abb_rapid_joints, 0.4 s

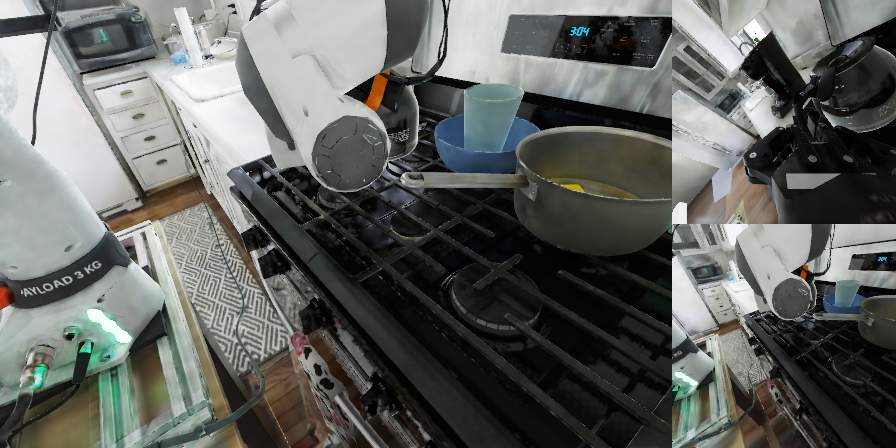R joints -3 7 -24 -152 85 98 62, 435 56 149, 42 88 -23, 63 -47 -62, 24. Camera 152 -463 356, 36 70 -61, 83 -54 -13
MoveAbsJ [-3.0,7.4,-23.5,-151.9,85.4,98.5,61.5], vmax, fine, tool0;
g_MoveTo 24.5;

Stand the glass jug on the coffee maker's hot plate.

MoveAbsJ [-1.7,10.6,-22.0,-145.5,78.2,100.0,45.8], vmax, fine, tool0;
g_MoveTo 24.3;
